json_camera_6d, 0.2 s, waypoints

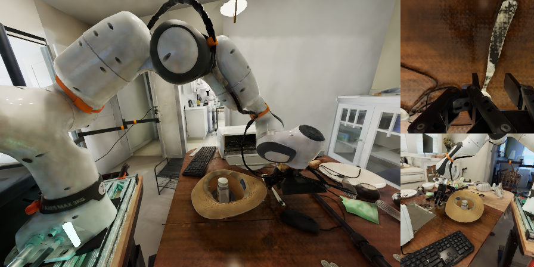R 348 251 604, 7 74 67, -100 6 3, 40. Camera 458, -8 -96 -27
{"arm": {"position": [0.348, 0.251, 0.604], "rotation": [0.017, 0.670, -0.742, -0.997, 0.063, 0.035], "gripper": 0.040}}

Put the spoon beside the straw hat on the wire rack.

{"arm": {"position": [0.350, 0.257, 0.603], "rotation": [0.032, 0.781, -0.624, -0.997, 0.070, 0.036], "gripper": 0.040}}
